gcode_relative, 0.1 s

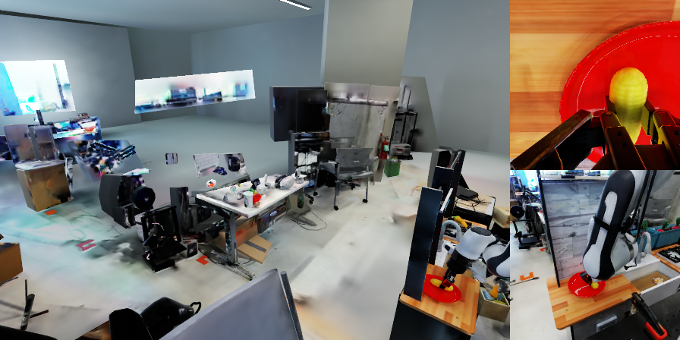R 606 152 25, 22 1 -98, -6 100 0, 27. Camera 553 1550 992, 65 -69 -33, -73 -69 0

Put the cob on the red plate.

G91 G1 X0.4 Y0.0 Z0.1 A0.0 B-0.1 C-0.2 S0.2
